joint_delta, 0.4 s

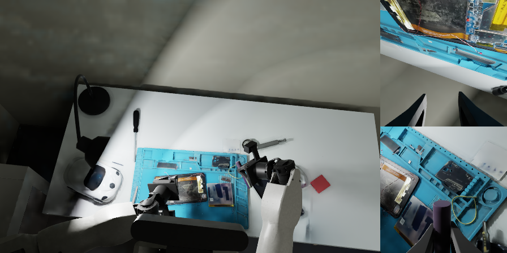R joints 3 -4 -6 110 54 -54 95, 484 -169 118, 25 56 -79, 64 -70 -30, 17. L joints 12 50 -61 -124 -100 1 55, 424 82 108, 73 -21 -65, -3 94 -34, 35. Camera 70 -1 1326, 42 3 -91, 10 -99 2

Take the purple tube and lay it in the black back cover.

R543467501544573499491493 L515546510476589411538494
